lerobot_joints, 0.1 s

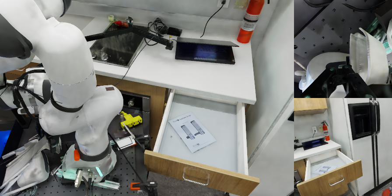R joints 111 -10 39 -173 50 136 -127, -212 55 75, -2 -49 -87, 78 -56 30, 45. Camera 168 -452 875, 5 70 -72, 100 -7 0
{"j1.pos": 111.3, "j2.pos": -10.3, "j3.pos": 38.8, "j4.pos": -172.8, "j5.pos": 49.7, "j6.pos": 136.5, "j7.pos": -126.6, "grip.pos": 52}

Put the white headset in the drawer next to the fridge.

{"j1.pos": 110.6, "j2.pos": -12.0, "j3.pos": 38.0, "j4.pos": -172.7, "j5.pos": 48.2, "j6.pos": 134.6, "j7.pos": -126.5, "grip.pos": 6}
